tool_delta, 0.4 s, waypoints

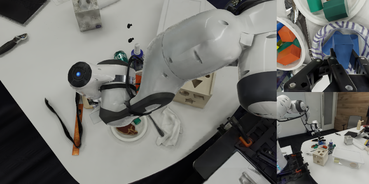R -110 831 393, 12 96 25, -91 21 -36, 29. Camera 918, 0 89 45, 100 0 0

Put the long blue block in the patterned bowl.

R502502522502501500471
